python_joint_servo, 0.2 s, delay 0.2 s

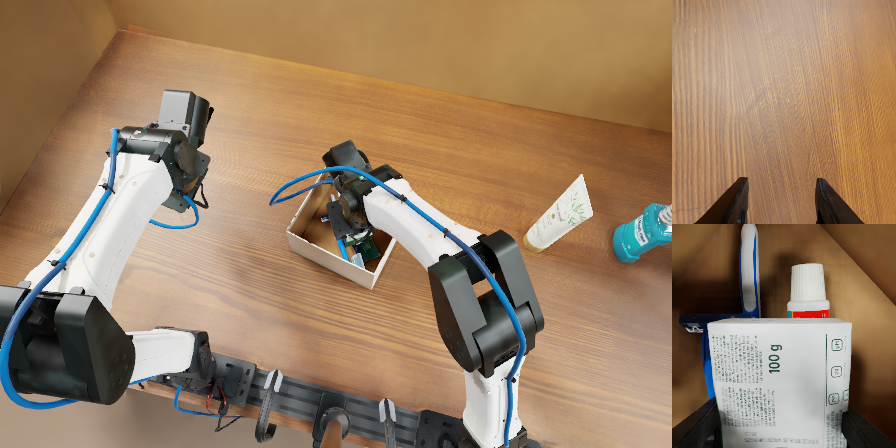R joints 43 119 87 -42 3 10, 340 47 47, 23 13 -97, 52 -85 1, 51. L joints 7 78 63 -57 -24 -73, 281 351 169, 23 43 -87, 97 -14 19, 34. Camera -19 -14 832, 40 11 -91, 25 -97 0
right.servo_j([0.752, 2.082, 1.512, -0.739, 0.060, 0.180])
right.gripper.move(0.051)
left.servo_j([0.116, 1.360, 1.106, -0.996, -0.421, -1.272])
left.gripper.move(0.034)

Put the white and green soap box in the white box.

right.servo_j([0.750, 2.091, 1.535, -0.760, 0.055, 0.179])
right.gripper.move(0.046)
left.gripper.move(0.035)
